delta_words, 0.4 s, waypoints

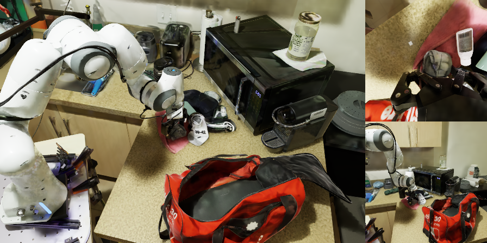R -33 1031 887, 0 100 -2, 64 1 77, 89. Camera 1059, 0 73 68, 100 0 0

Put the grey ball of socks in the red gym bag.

R right 4 down 9 away 6 tipaway 1 cw 1
